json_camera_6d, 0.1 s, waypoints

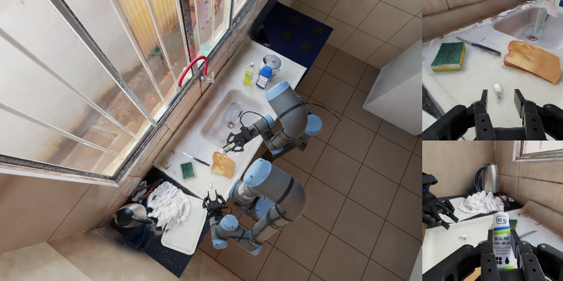R 89 53 1240, -82 56 8, -53 -82 22, 26. L 7 320 1274, -13 -65 75, 99 -16 3, 41. Camera 1474, 0 -27 -96
{"right": {"position": [0.089, 0.053, 1.240], "rotation": [-0.193, -0.140, -0.971, -0.532, -0.817, 0.223], "gripper": 0.026}, "left": {"position": [0.007, 0.320, 1.274], "rotation": [-0.095, -0.740, -0.666, 0.987, -0.157, 0.035], "gripper": 0.041}}

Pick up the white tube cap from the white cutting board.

{"right": {"position": [0.089, 0.053, 1.240], "rotation": [-0.196, -0.140, -0.971, -0.526, -0.820, 0.225], "gripper": 0.000}, "left": {"position": [0.008, 0.323, 1.277], "rotation": [-0.123, -0.735, -0.667, 0.976, -0.211, 0.052], "gripper": 0.040}}
